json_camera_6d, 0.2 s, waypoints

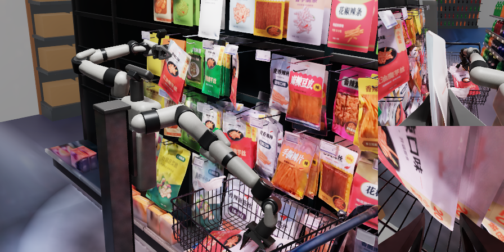R 201 435 1495, -52 80 31, 71 60 -36, 39. L -83 -343 2084, 62 33 -71, -78 21 -59, 14. Base. Camera 1768, 0 -94 -34
{"right": {"position": [0.201, 0.435, 1.495], "rotation": [0.472, -0.031, 0.881, 0.712, 0.603, -0.360], "gripper": 0.039}, "left": {"position": [-0.083, -0.343, 2.084], "rotation": [0.041, -0.921, -0.388, -0.782, 0.212, -0.586], "gripper": 0.014}, "base": [0.000, 0.000, 0.000]}

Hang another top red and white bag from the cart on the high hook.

{"right": {"position": [0.200, 0.437, 1.495], "rotation": [0.474, -0.032, 0.880, 0.713, 0.600, -0.362], "gripper": 0.033}, "left": {"position": [-0.083, -0.343, 2.084], "rotation": [0.040, -0.921, -0.388, -0.781, 0.214, -0.587], "gripper": 0.000}, "base": [0.000, 0.000, 0.000]}
